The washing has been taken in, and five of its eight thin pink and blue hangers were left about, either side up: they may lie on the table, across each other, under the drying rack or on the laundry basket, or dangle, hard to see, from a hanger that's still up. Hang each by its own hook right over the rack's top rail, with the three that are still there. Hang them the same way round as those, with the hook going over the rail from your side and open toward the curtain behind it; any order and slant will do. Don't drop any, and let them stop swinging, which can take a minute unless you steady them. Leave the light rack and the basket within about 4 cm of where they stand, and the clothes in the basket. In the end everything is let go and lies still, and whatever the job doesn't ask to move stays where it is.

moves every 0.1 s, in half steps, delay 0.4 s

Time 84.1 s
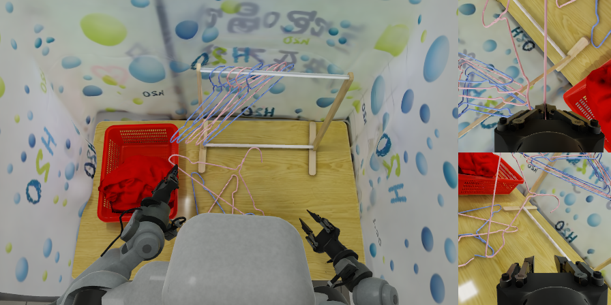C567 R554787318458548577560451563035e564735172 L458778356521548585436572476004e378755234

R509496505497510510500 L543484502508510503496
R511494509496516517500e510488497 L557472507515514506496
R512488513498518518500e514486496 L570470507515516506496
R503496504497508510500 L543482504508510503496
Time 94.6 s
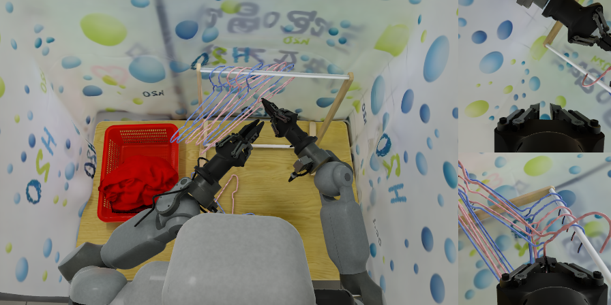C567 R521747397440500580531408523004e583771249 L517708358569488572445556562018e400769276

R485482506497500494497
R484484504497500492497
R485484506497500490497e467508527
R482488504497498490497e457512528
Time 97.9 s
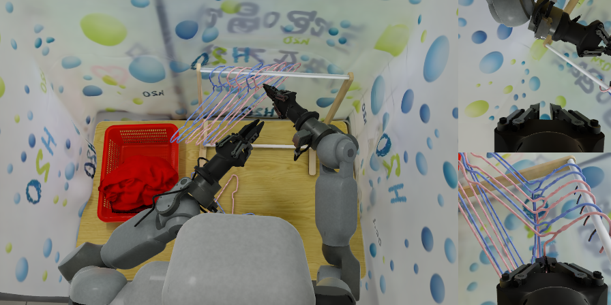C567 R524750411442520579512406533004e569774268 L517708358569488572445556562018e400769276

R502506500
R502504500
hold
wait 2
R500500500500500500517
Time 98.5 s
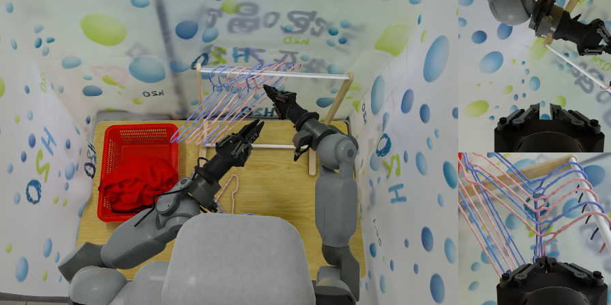C567 R524751411442520579512407533004e569775268 L517708358569488572445556562018e400769276

R500500500500500500517
R500500500500500500513
hold
hold
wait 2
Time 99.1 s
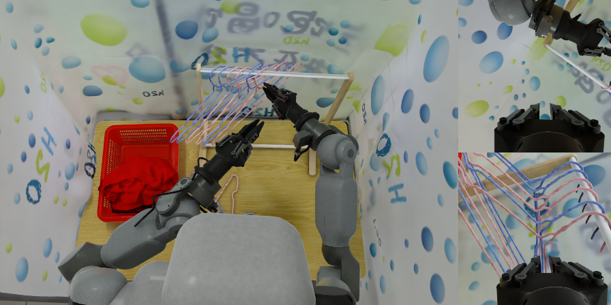C567 R524751411442520579512407533018e569775268 L517708358569488572445556562018e400769276

hold
hold
hold
hold
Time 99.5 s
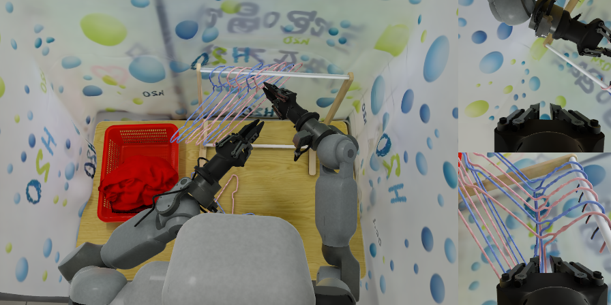C567 R524751411442520579512407533019e569775268 L517708358569488572445556562018e400769276

hold
hold
hold
hold
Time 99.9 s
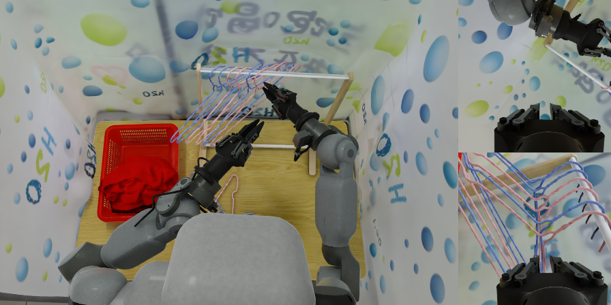C567 R524751411442520579512407533019e569775268 L517708358569488572445556562018e400769276

hold
hold
hold
hold
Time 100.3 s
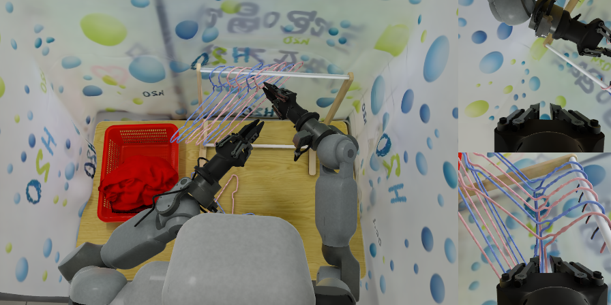C567 R524751411442520579512407533019e569775268 L517708358569488572445556562018e400769276

hold
hold
hold
hold
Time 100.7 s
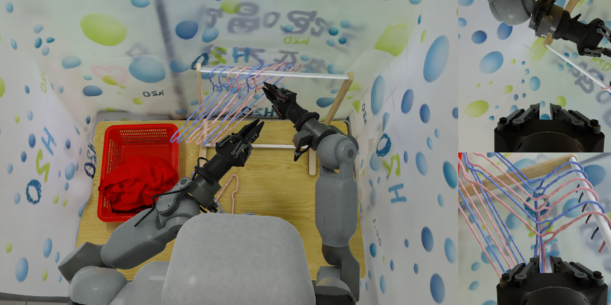C567 R524751411442520579512407533019e569775268 L517708358569488572445556562018e400769276

hold
hold
hold
hold
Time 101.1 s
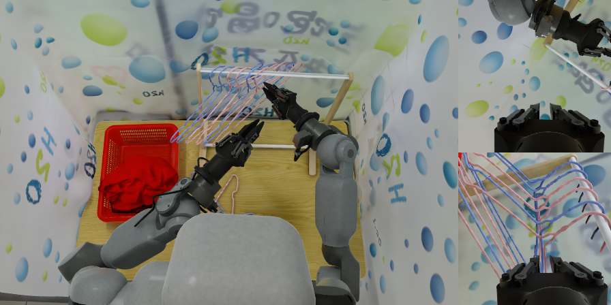C567 R524751411442520579512407533019e569775268 L517708358569488572445556562018e400769276

hold
hold
hold
hold
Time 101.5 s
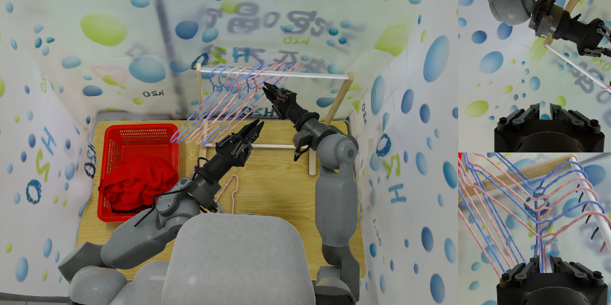C567 R524751411442520579512407533019e569775268 L517708358569488572445556562018e400769276

hold
hold
hold
hold
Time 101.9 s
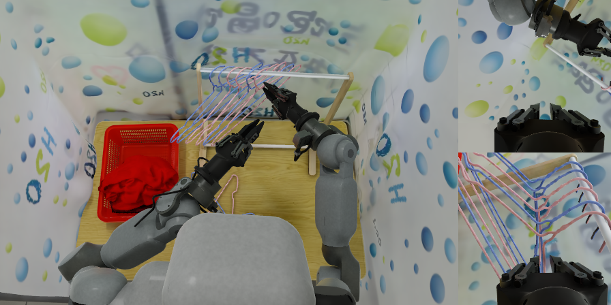C567 R524751411442520579512407533019e569775268 L517708358569488572445556562018e400769276

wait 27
R510496485 L498526498495500505500
R522492469 L496552499487500510500
R529492464 L494570497483500512500
R528492466 L491568495483500512500
R526492468 L489572495483500512500
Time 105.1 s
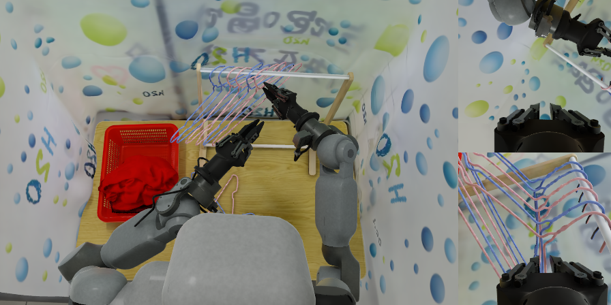C567 R524751410442520579513407533019e569775267 L517708358569489572445556562018e400769276

R517496480 L494540497491500505500
R509500493 L494544497491500507505
L491562495485500512505
L489576495481500513500
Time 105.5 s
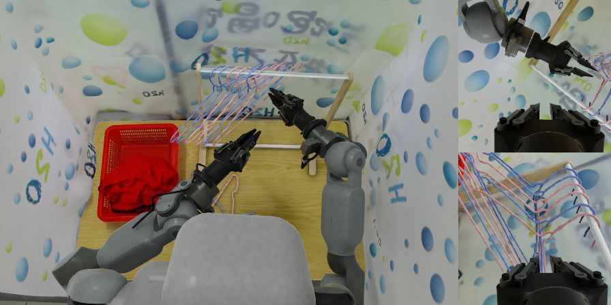C567 R528749404442520579513407533019e572775263 L515721358569501572440558556018e397769273

L494546497489500508500
L491548495489498510500
L491562491485498512500
L492574487483500512500
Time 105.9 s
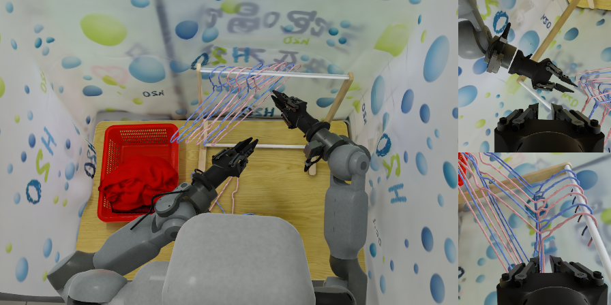C567 R530749402442520579513407533019e573775261 L514734357569514571436559550022e394768270

L495550491489500508500
L492550489489500510500
L490564485485500512500
L490576483481498513500
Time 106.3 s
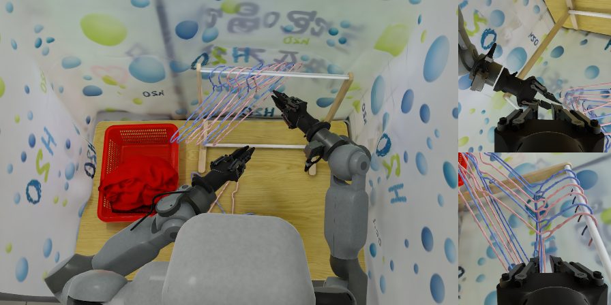C567 R530749402442520579513407533019e573775261 L512743356567524571432558544023e393767268

L494550489487498508500
L496546486489500508500
L490562483485500510500
L487574481483500512500
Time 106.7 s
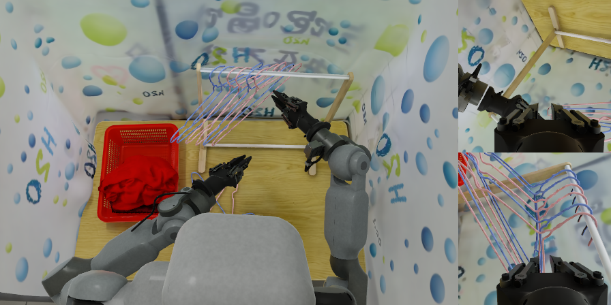C567 R530749402442520579513407533019e573775261 L510757353564537568427557537023e392767265

L492548489491500509500
L492548487489500510500
L488564483485498510500
L487572481483498510500
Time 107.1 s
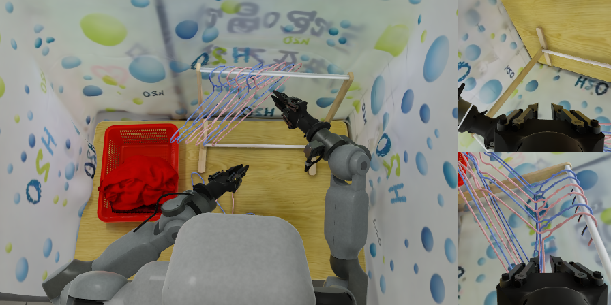C567 R530749402442520579513407533019e573775261 L508768350560548564423556531023e392767264

L492548487489500508500
L492546487491500507500
L489562481487500510500
L487576480483500512500
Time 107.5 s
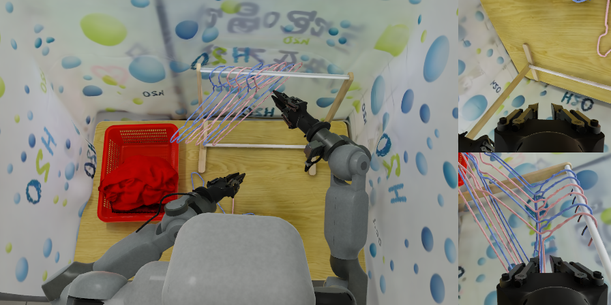C567 R530749402442520579513407533019e573775261 L506778348557556560419553527023e391768262

L490548487489500508500
L492548487489500508500
L488562483487500510500e497498508
L487574480485498512500e497498510
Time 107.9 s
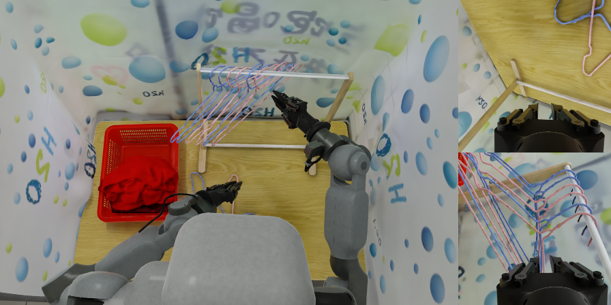C567 R530749402442520579513407533019e573775261 L504791345552566554415549521023e392768261

L489546489491498509500
L492544487489500508500
L490558485485500510500
L488564483485498510500
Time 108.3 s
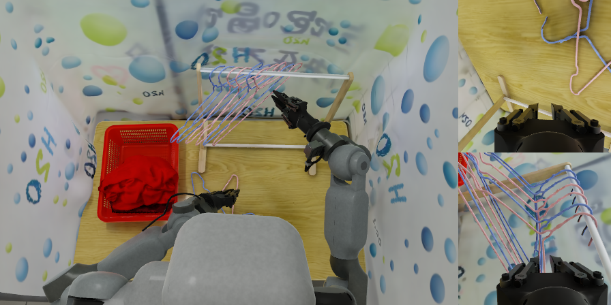C567 R530749402442520579513407533019e573775261 L502802341547574548412545516023e392768261

L490546489491498507500
L492540489493500507500e498498512
L494536487491500505500e498496516
L491530493493500505500
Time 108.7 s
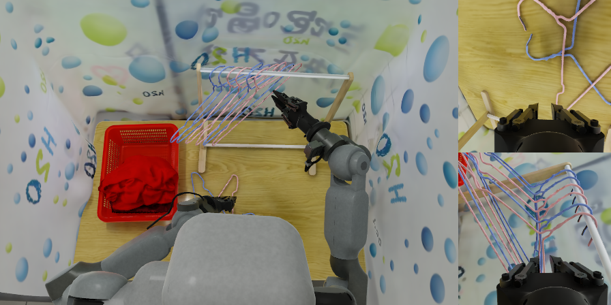C567 R530749402442520579513407533019e573775261 L500813339542581542409541512023e393768262

L492524497495500505500
L495520495497500504500
L497516494496500503500
L497516494
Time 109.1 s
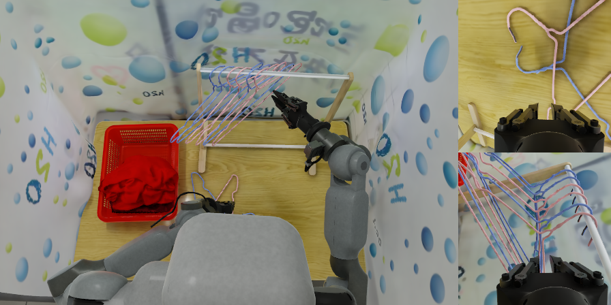C567 R530749402442520579513407533019e573775261 L498821336538585537408538509023e394769264

L497516496497500504500
L495516495e498496516
L501510496e494494517
L496506501
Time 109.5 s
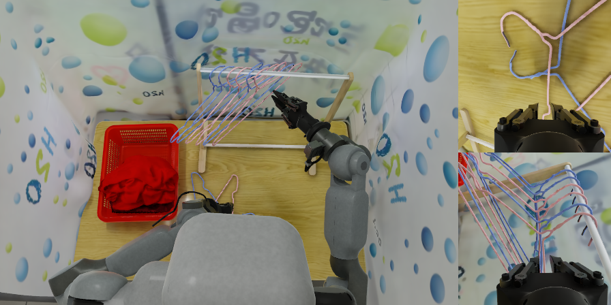C567 R530749402442520579513407533019e573775261 L497825335536587534407536508023e394769264

hold
hold
hold
L505518505498500500500
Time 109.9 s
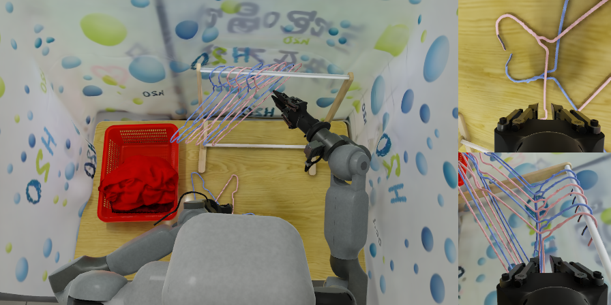C567 R530749402442520579513407533019e573775261 L497827335534588533406534507023e394768266

L509530509
L509532509496500501500
L507526507
L505520507
L503512504
L504508503500500502495
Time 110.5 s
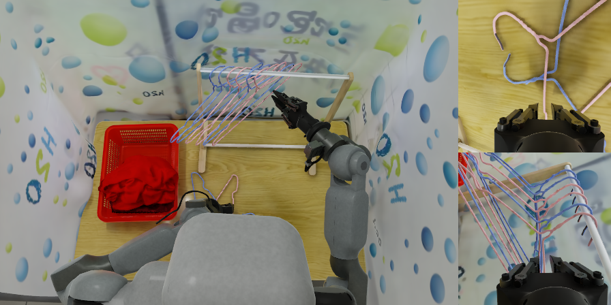C567 R530749402442520579513407533019e573775261 L498831336535588532406534507023e395769267

L507510505500500502495
L507512505
L505514505
L506510503
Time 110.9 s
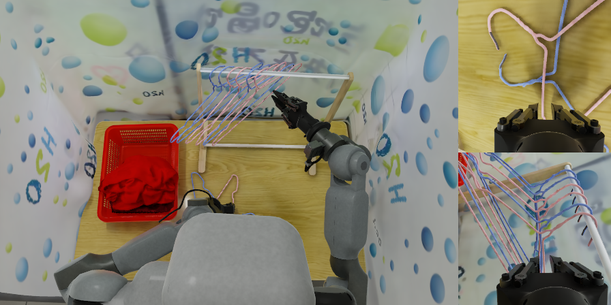C567 R530749402442520579513407533019e573775261 L499834337534589531406534506022e397770268

L504506501500500500481e497498508
L500504500500500500481e495496509
L498502500500500500490
hold
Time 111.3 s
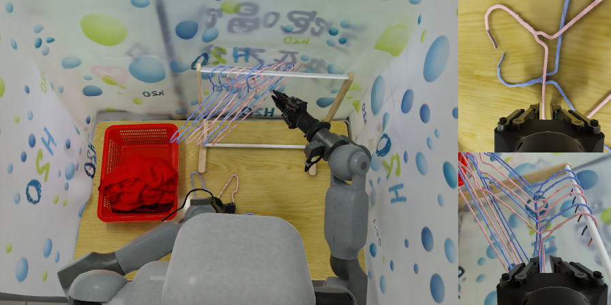C567 R530749402442520579513407533019e573775261 L500837338534589531406533506019e398770269

hold
hold
hold
hold
